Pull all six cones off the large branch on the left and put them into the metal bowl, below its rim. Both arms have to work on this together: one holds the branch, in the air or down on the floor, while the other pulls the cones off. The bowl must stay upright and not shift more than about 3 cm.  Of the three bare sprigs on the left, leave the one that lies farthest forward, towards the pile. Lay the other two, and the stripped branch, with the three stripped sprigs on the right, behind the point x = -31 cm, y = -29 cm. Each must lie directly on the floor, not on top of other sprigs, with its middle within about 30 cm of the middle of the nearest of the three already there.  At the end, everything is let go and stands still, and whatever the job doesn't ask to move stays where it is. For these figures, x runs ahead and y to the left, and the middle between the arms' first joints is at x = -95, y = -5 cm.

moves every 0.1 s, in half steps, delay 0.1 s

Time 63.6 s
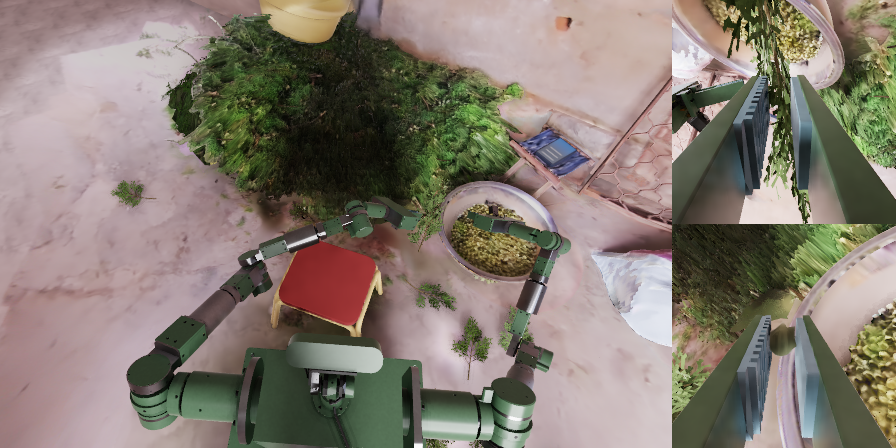C556 R636780450460559570590538519013e647785334 L580764439579555529447536577012e450743383

R597576543503504484490
R591580541501504486490
R585584542501504486490
R579590540503504484490
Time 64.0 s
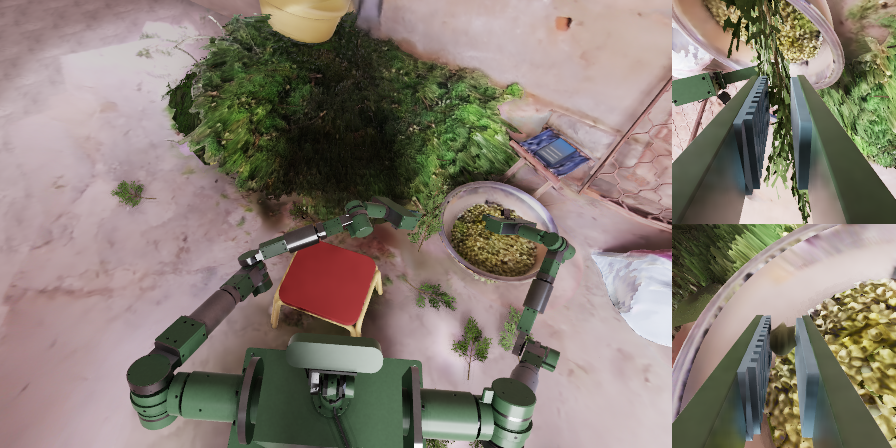C556 R656798460469562572595526518013e650782335 L580764439579555529447536577012e450743383

R575596538501506484490
R558592528501504486490
R542584519501502488490
R521560510500502494514
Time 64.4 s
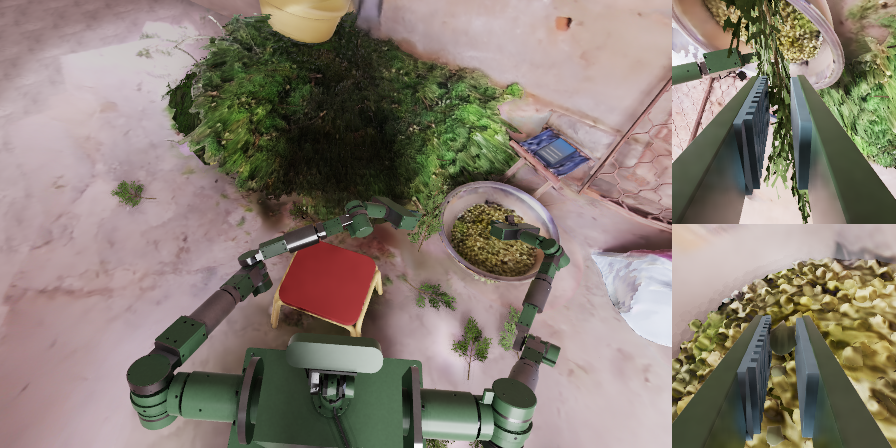C556 R670818466480565573598514515013e649780337 L580764439579555529447536577012e450743383

R504534504500500500506
R498516500500500500510
R498502500500500500508
hold
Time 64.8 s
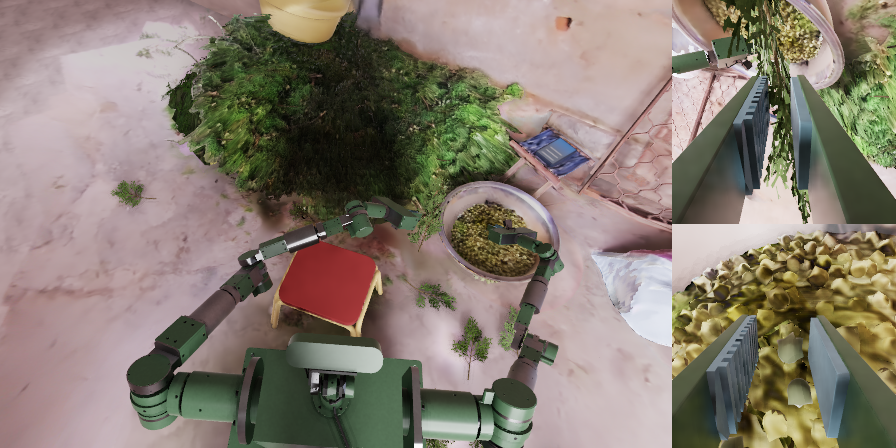C556 R670823466480565573598514514029e649780338 L580764439579555529447536577012e450743383

hold
hold
hold
R485476493500500504500
R471450486499498510500
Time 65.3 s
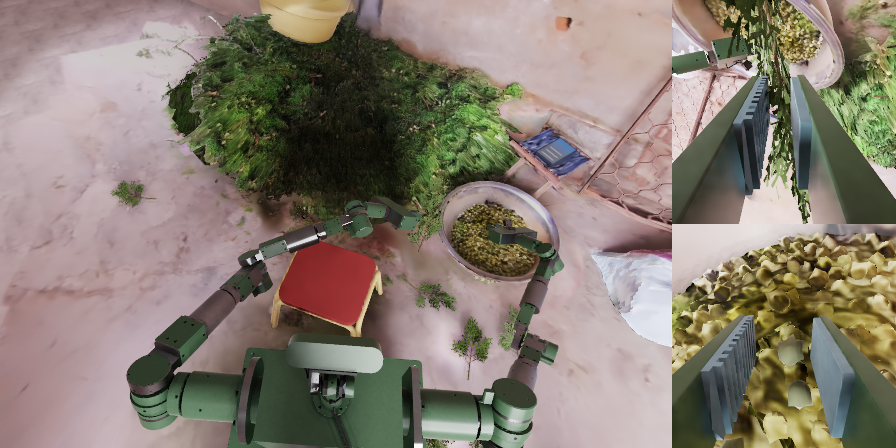C556 R670821466480565573598514515030e649781338 L580764439579555529447536577012e450743383

R448418472499496514500
R431394459499496518500
R418398450497494518500
R412402448497496518500
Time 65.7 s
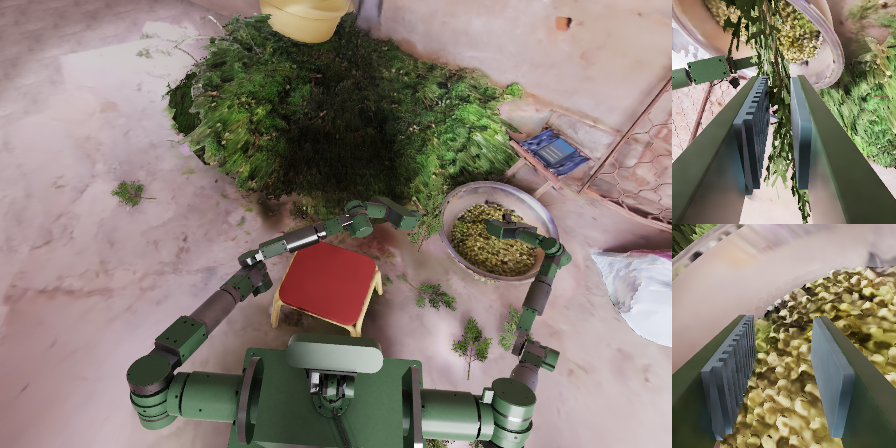C556 R654799458468562572594528517030e649784333 L580764439579555529447536577012e450743383

R406410447497496518500
R402414447499494518500
R394420450499494518500
R388424454497496518500
